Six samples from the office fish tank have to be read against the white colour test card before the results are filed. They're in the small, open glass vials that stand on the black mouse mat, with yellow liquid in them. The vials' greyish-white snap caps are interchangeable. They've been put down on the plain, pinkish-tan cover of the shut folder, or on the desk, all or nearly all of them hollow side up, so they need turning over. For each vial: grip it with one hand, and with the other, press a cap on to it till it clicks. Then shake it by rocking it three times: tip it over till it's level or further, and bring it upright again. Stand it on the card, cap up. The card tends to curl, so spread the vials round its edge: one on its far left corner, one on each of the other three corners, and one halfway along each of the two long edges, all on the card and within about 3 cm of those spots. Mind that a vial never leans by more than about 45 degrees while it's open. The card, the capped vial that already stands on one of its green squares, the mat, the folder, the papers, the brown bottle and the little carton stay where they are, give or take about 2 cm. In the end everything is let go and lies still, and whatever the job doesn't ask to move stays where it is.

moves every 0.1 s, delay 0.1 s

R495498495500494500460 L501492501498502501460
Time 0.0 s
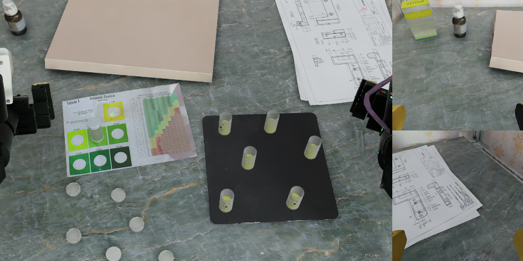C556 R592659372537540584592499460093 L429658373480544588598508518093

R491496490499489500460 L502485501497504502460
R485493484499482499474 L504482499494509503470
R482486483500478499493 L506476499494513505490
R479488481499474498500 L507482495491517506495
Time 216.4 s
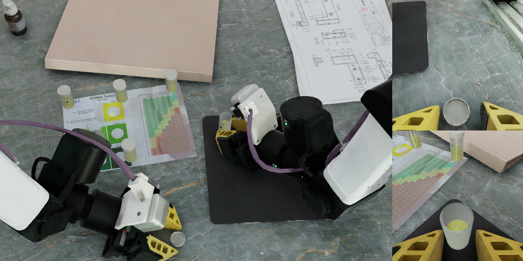C556 R519674365437544564571500570025 L501675315588545485484498401032

R498499499
R498499499
R499499499
R499499499500500500478 L500499501499499501471
R499499500500500500478 L499499501499500500471
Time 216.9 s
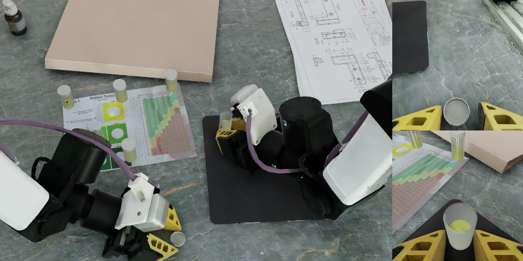C556 R518674365437544564571500570023 L501675315588545485484498401030

R500499500500500500482 L500499500500500500480
R500499500500500500482 L500499500500500500480
R500499500500500500482 L500499500500500500480
R500497500 L501489503
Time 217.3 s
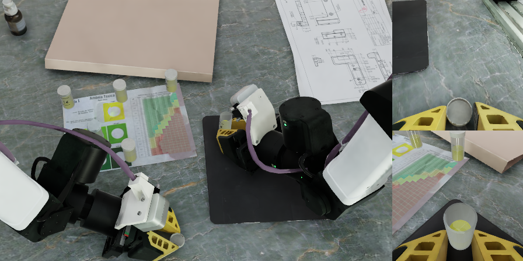C556 R518674365437544564571499570019 L500675315588545485484497401021

R500495500 L503478505
R500494500 L505464508499500500490
R500492500 L506457512497499500490
R500491500 L505456512494499501490
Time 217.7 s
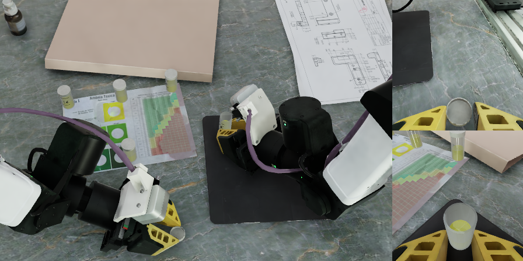C556 R518674365437545564571499570019 L501669316588545485484498401021

R499491500 L502474506493499502490
R499489501 L500476506488499503490
R499488501 L500473508483499503490
R499487502502499502490 L502463513483498501490
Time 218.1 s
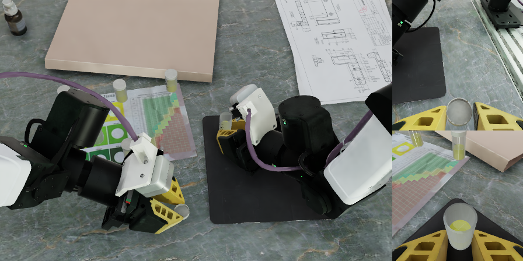C556 R518674365438546563571500570019 L502658320588546485487493401021

R499484502502499502490 L503457517481498499490
R499483502502498502490 L502458515476497499490
R500484502502499502490 L501471509479499499490
R500480503502498503490 L500476510477498499490
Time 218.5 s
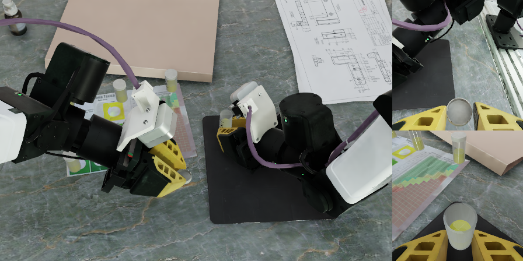C556 R518672365438546563571500570019 L503644328588544484493480402021

R500478502502497504490 L499481512472498500490
R499472502503495505490 L500478520470497500490
R498468502504493506490 L500474523470496498490
R499467502504492508490 L499476522469496498490
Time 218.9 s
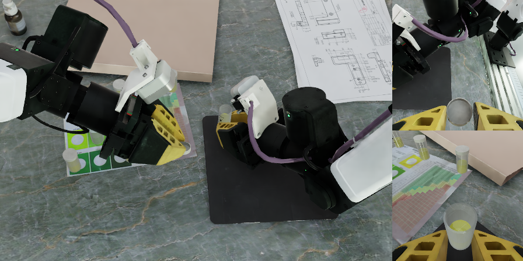C556 R518668364436544563570500571019 L503638334589542481498463407021

R499467502505490509490 L498478521467496497490
R497467501506488510490 L497480523467495497490
R495465500506487510490 L496481524467495496490
R493461499508486511490 L495482525467495495490
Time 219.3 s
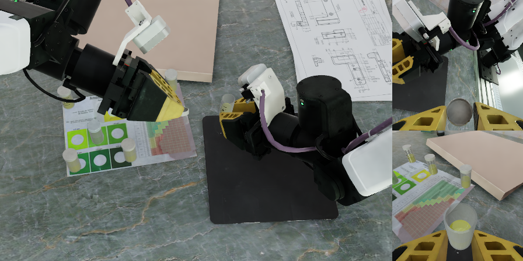C556 R518661365428537559565504576019 L502630344591536478505439421021

R491457499509486512490 L495483527468495494490
R490457499510486512490 L493485527468494494490
R489457499510487513490 L492485528468494493490
R487456499511487514490 L491486529468494493490
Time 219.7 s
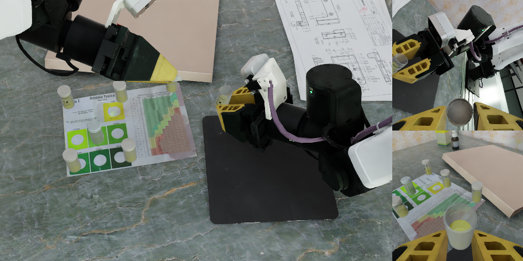C556 R515654364420530551556507583019 L499625354593528477509420440021

R485456498511487514490 L491488531468494492490
R483459500511487514490 L492491525471495492490
R482464500510487514490 L493494520475495493490
R479470500509487513490 L496496512465495497490
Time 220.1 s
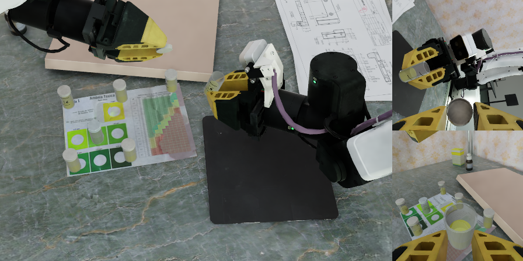C556 R511645364412517544546506589019 L496622363596519479510408462021

R479476499508487512490 L499497508455494501490
R477477498508487512490 L501499506439493506490
R475477497508487512490 L501501505429491509490
R482481496507489510490 L501502505443493506490
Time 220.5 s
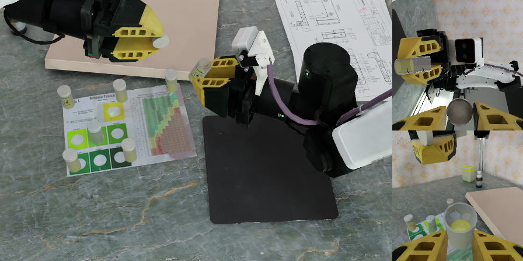C556 R505640366407505537537506593019 L495620365596516479517401501021

R485483497507490509490 L501502505443493506490
R487485498506491508490 L501503505446493506490
R487486499506491508490 L501503505447494506490
R490490497505492506490 L501503505460495503490
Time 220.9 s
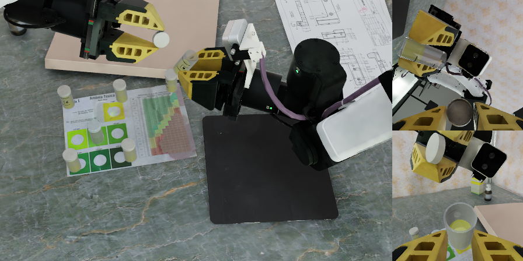C556 R500636366405497530529505595019 L495620364597515479524418553021

R492491496504494505490 L501503505459495504490
R492492497503495504490 L501503505454494505490
R491493498503495503490 L501503505449494506490
R493495499503496502490 L501503505460495503490
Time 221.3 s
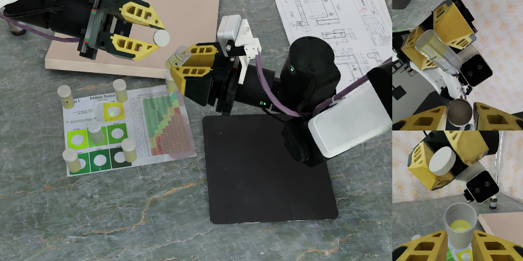C556 R498634366404493526526504597019 L495620364597515479526443578021

R494497499502497502490 L501503505458495504490
R493498499502497502490 L501503505452494505490
R494499499502497502490 L501503505462496503490
R496499499502497502490 L501504504474497500490
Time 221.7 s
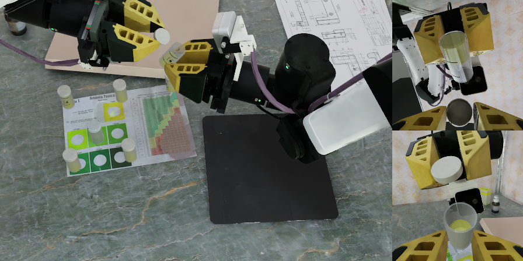C556 R495633366403491524524503597019 L495620364597515479524480595021

R499500499502498501490 L501503504484499498490
R499499499502498501490 L501504505489499497490
R499500499502498501490 L501504504493500496490
R499500499502498501490 L501503505494500496490
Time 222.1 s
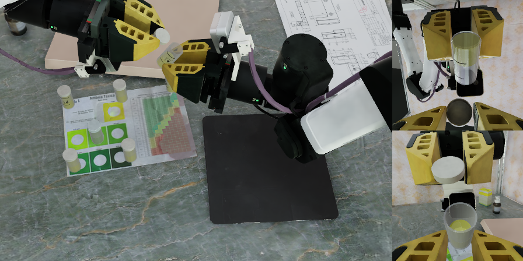C556 R495632366403491523523503597019 L495620364597515479521498598021

L501504505495500497490
L500502503497500498490
L500498501
L499496500
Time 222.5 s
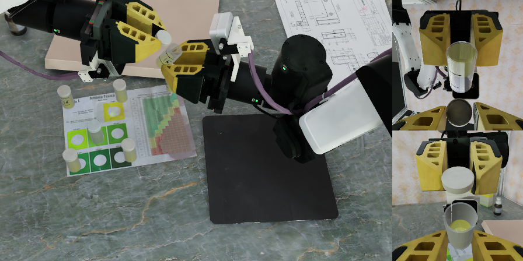C556 R494633366403490522522502598019 L495622365597511479521502598021

L500498500
hold
hold
hold
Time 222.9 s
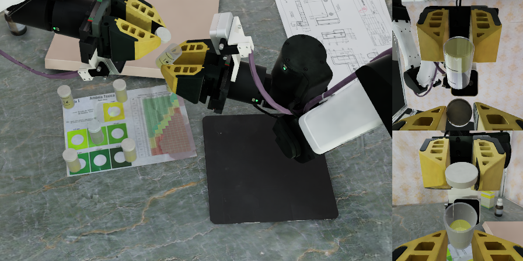C556 R494632365403489521521501598019 L495621365597510479521502598021

hold
R500499502501501500490 L500501500500500500506
R500498504502502499490
R498496504502502499490
R496494504
R494493504
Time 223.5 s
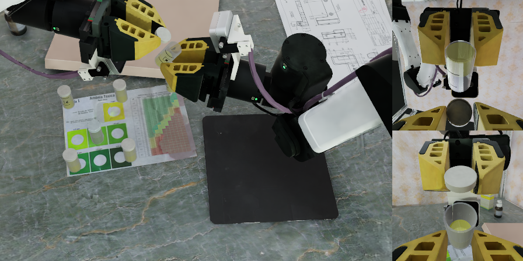C556 R494631366403489521521500598019 L495621365597510479521502598022

R492492503
R491493503
R490491503
R492490504
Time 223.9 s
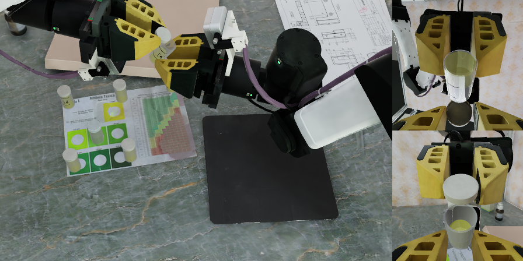C556 R492630366403489520520500598019 L495621365597510479521502598022

R493490504500503499490
R496490503500503499490
R499490502500503499490
R501490502501503499490
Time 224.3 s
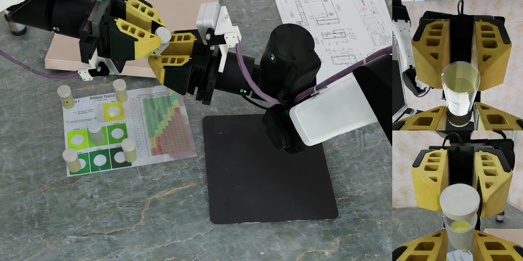C556 R490629367403489520520500598019 L495621365597510479521502598022

R502488501501503499490
R503486501502503500490 L499503500500500501500
R503483501503503500490 L499504500
R504482501504503501490 L499505501500500502500
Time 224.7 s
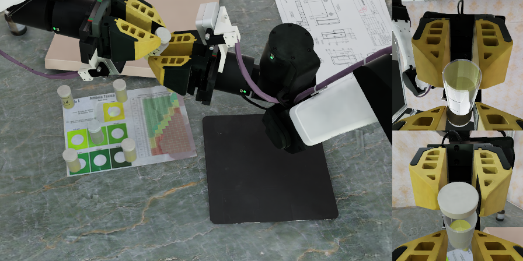C556 R490629367403489520520501598019 L495621365597510479521502598022

R504480501504503501490 L498506501
R504481501504503500490 L498507501500499503500
R505480501504503500490 L498508501499499504500
R504480501504503500490 L498507501499499504500
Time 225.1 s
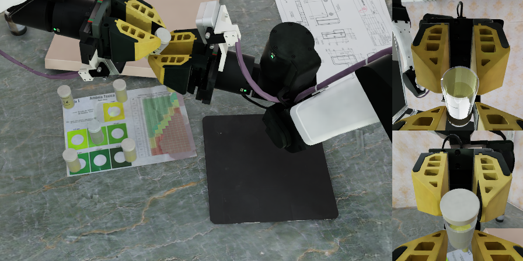C556 R490629367403490520520501598019 L495622365597510479521502598022

R504477501506503501490 L498504501500499503500
R504478500506503502490 L498503501501500503500
R504479501506503503490 L498502500501500503500
R504478501506503503490 L498501500
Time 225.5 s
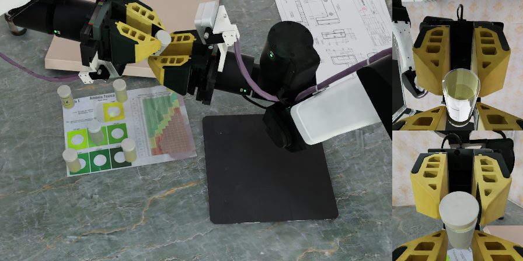C556 R490630367402491520520501598019 L495622365597510479521503598022

R504478501506503503490 L498501501
R504478501506503503490
R504478501506503503490
R504478501506503503490 L499502501
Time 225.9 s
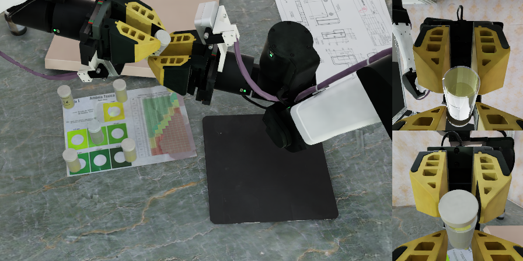C556 R490630367402491520520501598019 L495622365597512479521502598022

R504479501506503503490 L499503501
R504481500505502503490 L499504501
R503486500504502502490 L499504501
R502491499503501501490 L501505500
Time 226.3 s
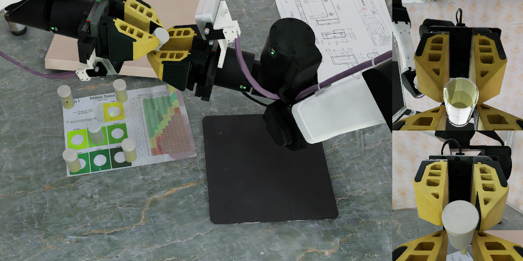C556 R490627367403489521522500598019 L495621365597511479521503598022

R502492499503501501490 L501505500
R502492499503500502490 L501506500
R502493499503500502490 L501506500
R502493499503500502490 L500506500
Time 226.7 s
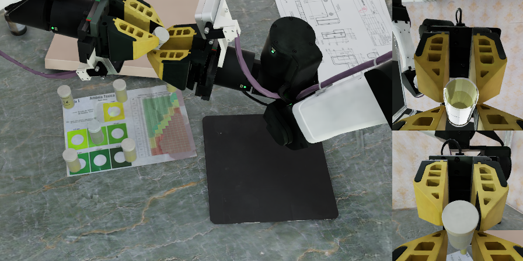C556 R490626367403490522522500598019 L495621365597511479521502598022

R502493499503500502490 L500506500
R502493499503500502490 L501505500
R502493499503500502490 L501505500
R501493499503500502490 L500505500
R501494498503500502490 L500505500
R501493498503500502490 L500504500
R501494499 L500504500
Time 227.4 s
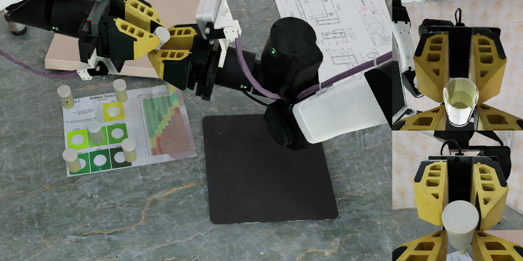C556 R490626367403490522522499597019 L495621366597511479521502598022

R500494499 L499504500
R500494499 L499504500
R500494499 L499504500
R500494499 L499504500
R499498499501499500490 L500501500500500500514
R499503499500499500490 L501498499500500499500
